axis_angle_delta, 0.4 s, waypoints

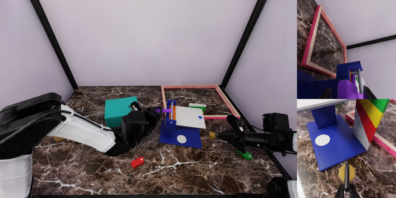R 244 -324 79, 51 69 -51, 80 -60 0, 6. L 320 -39 157, 83 -55 -12, -5 -28 96, 42. Camera -89 1 581, 76 1 -65, 0 -100 -1

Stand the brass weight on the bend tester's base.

right position: 0.0 -0.9 -2.9; rotation: -0.45 0.40 -0.80 3.9; gripper: 0.0
left position: 0.0 0.0 0.1; rotation: 0.01 -0.25 -0.97 0.2; gripper: 4.2
